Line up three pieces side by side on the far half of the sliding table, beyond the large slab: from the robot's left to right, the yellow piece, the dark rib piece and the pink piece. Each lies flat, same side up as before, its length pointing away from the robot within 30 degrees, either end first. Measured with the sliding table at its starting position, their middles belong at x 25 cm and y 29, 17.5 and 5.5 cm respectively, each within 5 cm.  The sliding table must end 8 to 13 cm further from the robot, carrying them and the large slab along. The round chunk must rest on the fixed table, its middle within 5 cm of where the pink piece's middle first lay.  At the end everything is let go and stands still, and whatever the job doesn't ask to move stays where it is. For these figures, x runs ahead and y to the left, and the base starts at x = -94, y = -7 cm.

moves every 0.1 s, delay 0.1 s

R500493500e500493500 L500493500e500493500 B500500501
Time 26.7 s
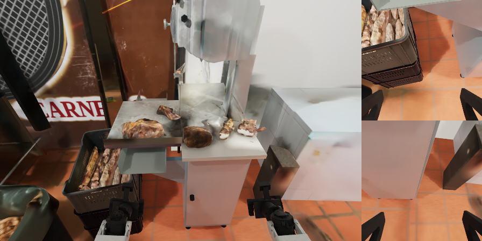C536 R585689356507562578599486502089e576655205 L441691356493564577599512499089e449655206 E500536

R499489497e499486498 L501484501e500486501
R499483497e499480498 L501478502e500480501
R499480498e500478499 L501477501e500478501
R499479498e500478499 L500477501e500478501
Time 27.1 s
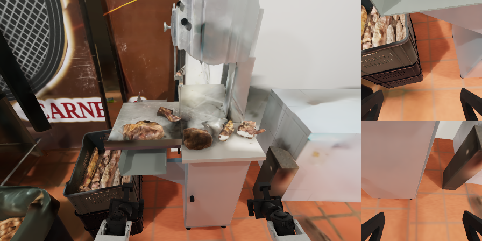C536 R588691366507562578599486502089e580657215 L444691365493564576599511500089e453657215 E500536

R499479498e499478499 L500476501e500478500
R498479498e499477499 L501476501e500477500
R499478499e499477499 L501476500e500477500
R499478499e500477499 L500476500e500477500
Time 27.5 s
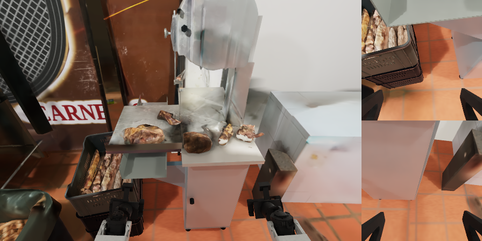C535 R586689363507562578599486502089e578655212 L442690363493564577599511499089e451655213 E500536

R499479498e500477499 L500477501e500477500
R499479498e500477498 L500477501e500477501
R498479498e499477498 L500476501e501477500
R498479498e499478499 L501477500e501478500
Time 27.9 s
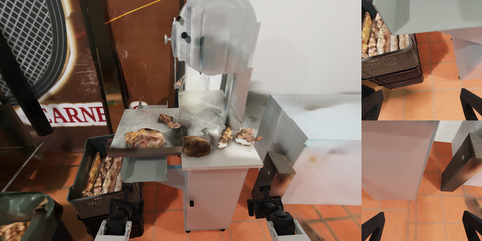C536 R582688363507562578599486503089e574654212 L437689362493564576599511500089e447654212 E500536

R499479498e499478499 L501477500e500478500
R499479498e500478499 L500477501e500478500
R499479499e500477499 L500476501e500477501
R499479499e499477499 L501476501e500477500
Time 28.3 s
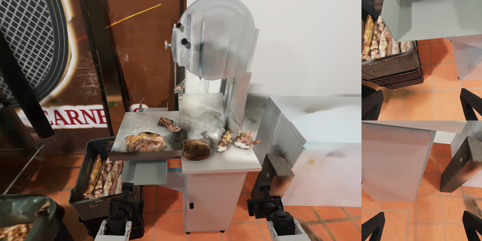C536 R584690363507562578599486503089e577656211 L440691362493564576599511500089e450657211 E500536

R498479498e499477499 L500476500e500477500
R499479498e499477498 L500476500e500477500
R499479498e500477498 L500477501e500477500
R499479498e500477499 L500477501e500477501
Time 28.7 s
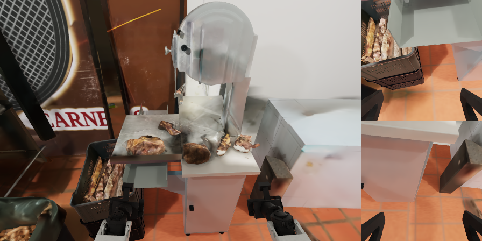C534 R583685367507562578599486503089e576652216 L439686366493564576599511500089e449652216 E500536

R499479498e500478499 L500476501e500478500
R498480498e499479499 L500477500e500479500
R498487498e499485499 L501485501e500485500
R499494498e499492499 L501492501e500492500
